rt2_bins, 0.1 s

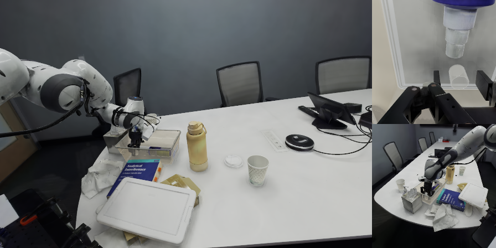R 664 235 22, -9 23 -97, -94 -35 0, 52. Camera 141 -562 628, 71 54 -46, 56 -82 -11

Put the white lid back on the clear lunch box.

0 127 127 144 128 128 128 101
